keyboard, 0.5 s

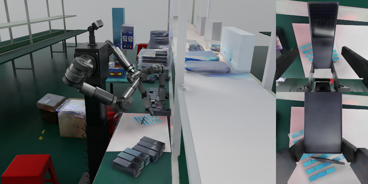R 114 822 1808, 42 91 -1, -3 0 -100, 53. L 184 773 1812, 0 100 0, -2 0 -100, 80. Camera 903, 0 34 94, 100 0 0

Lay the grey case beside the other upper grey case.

R> x14 L> f36 s3
